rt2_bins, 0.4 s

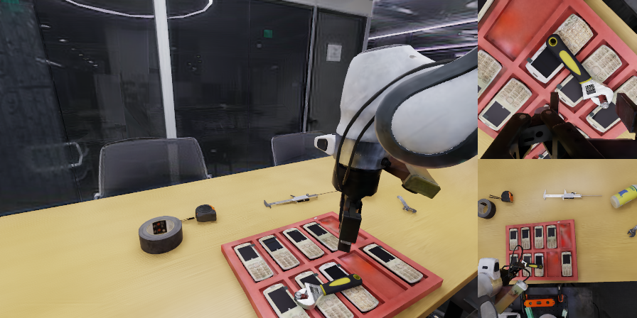R 336 95 175, 5 -6 -100, -66 75 -8, 59. Camera 67 458 473, 86 -40 -31, -42 -91 0

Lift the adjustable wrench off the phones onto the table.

0 130 134 84 136 136 221 76
